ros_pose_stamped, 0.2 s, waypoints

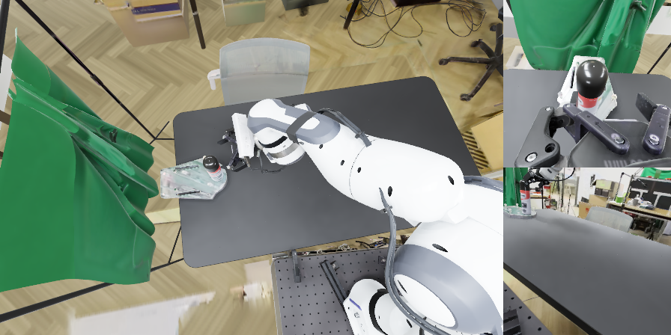R 535 474 187, -6 81 -58, 100 9 2, 88. Camera 249 389 928, 30 -3 -95, -9 -100 0
pose: {position: {x: 0.5349, y: 0.4738, z: 0.1874}, orientation: {x: -0.597, y: -0.658, z: -0.317, w: 0.332}}
gripper: {position: 0.0876}

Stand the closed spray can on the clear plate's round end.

pose: {position: {x: 0.5183, y: 0.4533, z: 0.1988}, orientation: {x: -0.593, y: -0.666, z: -0.299, w: 0.341}}
